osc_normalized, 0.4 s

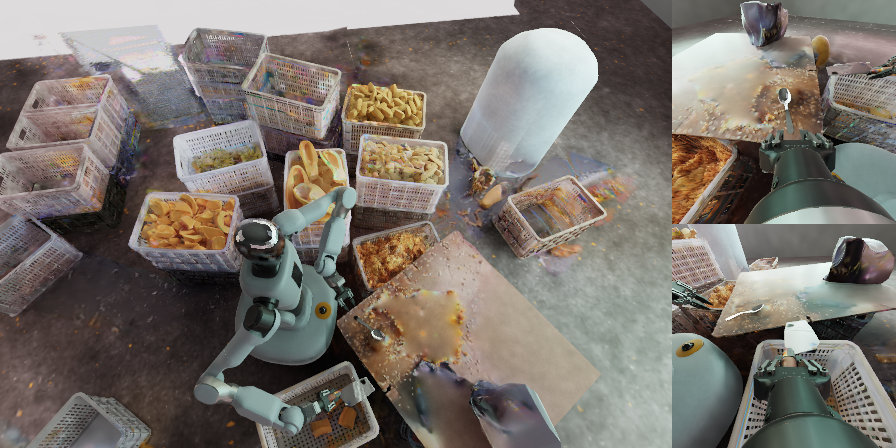R 319 -406 64, 59 45 -67, 55 -83 -8, 29. L 345 -6 78, 50 -44 -75, -65 -76 1, 39. Camera 320 -502 1829, -5 49 -87, 99 11 0

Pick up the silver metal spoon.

[0.474, 0.398, -0.043, -0.008, -0.066, 0.088, 1.00, 0.000, 0.000, 0.000, 0.000, 0.000, 0.000, 0.22]
